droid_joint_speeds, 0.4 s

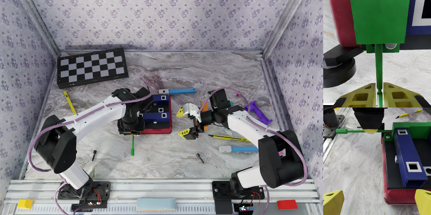R joints 18 81 42 -19 -61 -54, 232 -77 134, -2 91 -42, 100 2 0, 76. L joints -43 94 71 -68 1 -43, 207 114 99, -2 1 -100, 2 -100 -1, 5. Camera -170 -2 953, 50 0 -86, 0 -100 0

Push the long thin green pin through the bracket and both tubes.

[0.00, 0.00, 0.00, 0.00, 0.00, 0.00, 0.18, 0.05, 0.06, 0.07, -0.01, 0.00, 0.05, 1.00]
